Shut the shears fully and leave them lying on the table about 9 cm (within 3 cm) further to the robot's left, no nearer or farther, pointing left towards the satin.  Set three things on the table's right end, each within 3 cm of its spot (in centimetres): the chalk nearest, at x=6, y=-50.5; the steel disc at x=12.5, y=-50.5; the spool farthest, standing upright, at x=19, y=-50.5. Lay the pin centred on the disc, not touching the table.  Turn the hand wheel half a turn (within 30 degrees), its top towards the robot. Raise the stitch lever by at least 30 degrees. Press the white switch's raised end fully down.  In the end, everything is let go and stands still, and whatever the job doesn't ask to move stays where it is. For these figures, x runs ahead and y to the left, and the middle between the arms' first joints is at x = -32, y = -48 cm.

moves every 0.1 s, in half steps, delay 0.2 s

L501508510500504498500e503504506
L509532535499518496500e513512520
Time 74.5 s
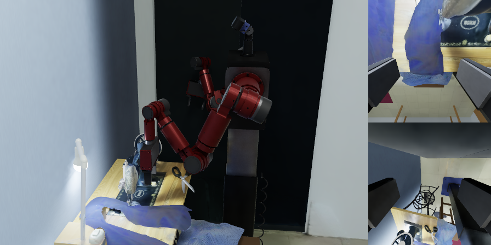C520 R518683820478597504597522490078e543666777 L465692608499600501515500599078e511670600

L520560570499536492500e530524538
L533582602499550490500e543530556
L549592628501560490500e554534569
L566592648503570492500e566532579
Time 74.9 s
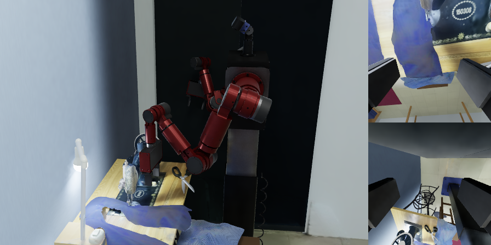C520 R518683820478597504597522490078e543666777 L468701619502600499534500594078e515673605

L576584663505576495500e573526584
L583568670510576499500e575516584
L585548666513572504500e574508578
L579528654513566506500e567500571
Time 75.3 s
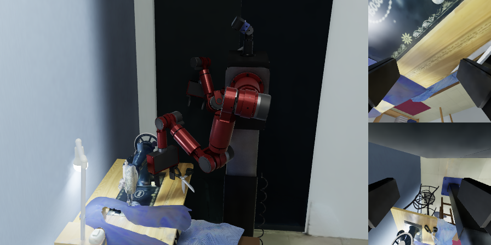C520 R518683820478597504597522490078e543666777 L481719651505600499578497562078e528679622

L568510632511556506500e555492561
L549498602509540509500e541492547
L531496560507522505500e526494527
L513498522502508500500e509498509
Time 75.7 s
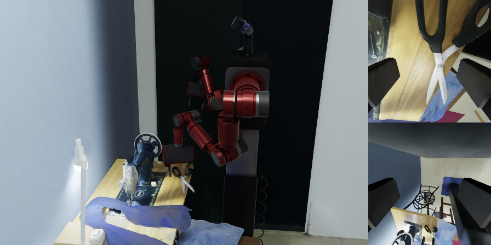C520 R518683820478597504597522490078e543666777 L495724682500600506598499520078e541679635

L503500504
hold
hold
hold
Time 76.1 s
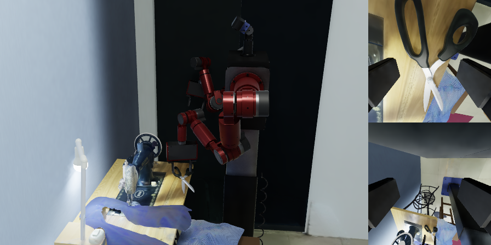C520 R518683820478597504597522490078e543666777 L498724687499600508599500513078e544678638

L505510495496500501500
L508518489492498499500
L508520489492498499500
L503518495
L502518498e488506484
L502518498e485506482
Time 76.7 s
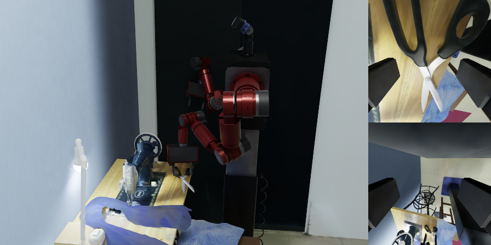C520 R518683820478597504597522490078e543666777 L499727685499600504599500514078e544679637

L497516496
L500514498
L500514500
L500512500
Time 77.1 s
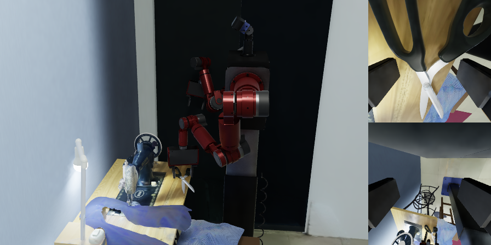C520 R518683820478597504597522490078e543666777 L499731685499600504599500514078e543680635

L500506498500500498495
L502502498500500498495
L500500500500500500491
L500500500500500500491
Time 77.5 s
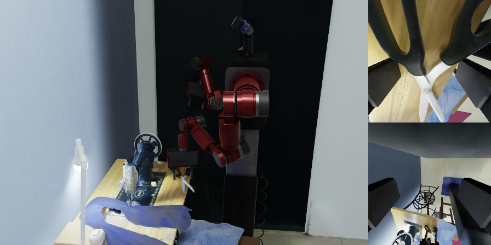C520 R518683820478597504597522490078e543666777 L499733685500600503599500514074e543680634

L500500500500500500491
L500500502500500500491
L500500500500500500491
L500498500500500500491
